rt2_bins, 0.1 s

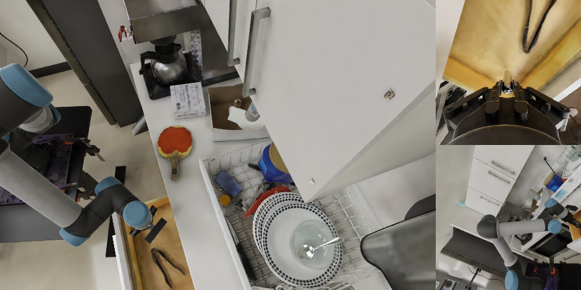R 463 -265 -54, -13 11 -98, -64 -77 0, 24. Camera 730 -513 1076, 4 45 -89, 100 -7 0

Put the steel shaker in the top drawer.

0 128 128 129 128 128 128 253
